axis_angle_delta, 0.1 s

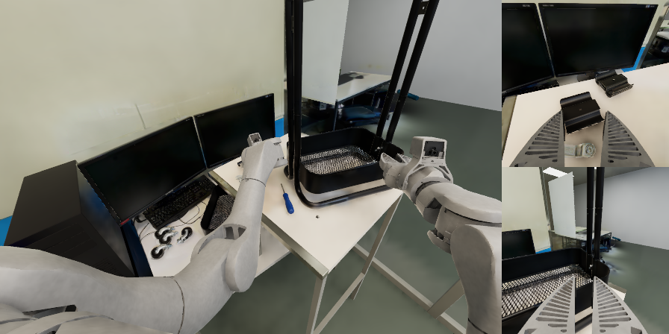R 617 -238 187, 96 -8 -28, -8 -100 0, 29. L 776 236 31, 69 39 -61, 51 -86 1, 73. Base. Head 13 36. Camera 46 35 547, 79 22 -58, 20 -98 -9

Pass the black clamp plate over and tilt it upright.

right position: 0.0 0.0 0.0; rotation: -0.26 0.95 -0.16 0.1; gripper: 2.9
left position: 0.0 0.4 0.0; rotation: -0.02 0.00 -1.00 7.0; gripper: 6.7
base: 0.0 0.0 0.0
